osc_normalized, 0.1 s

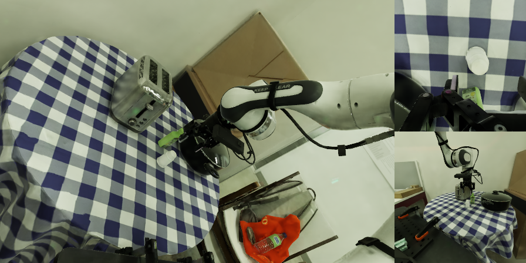R 566 -86 142, -1 0 -100, 6 100 0, 75. Camera 3 500 601, 64 -63 -44, -16 -67 73

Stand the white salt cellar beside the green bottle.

[0.000, 0.000, 0.000, 0.000, 0.000, 0.000, -0.71]
